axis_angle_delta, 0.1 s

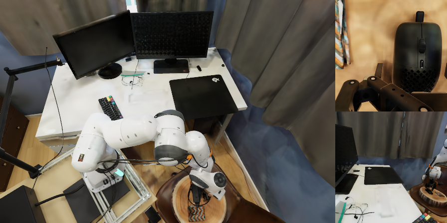R 353 -395 -183, -3 12 -99, 57 81 8, 88. Camera 26 -446 1039, 37 44 -81, 77 -64 0

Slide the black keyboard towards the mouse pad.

position: 0.0 0.0 0.2; rotation: -0.51 0.81 0.29 0.1; gripper: 8.8
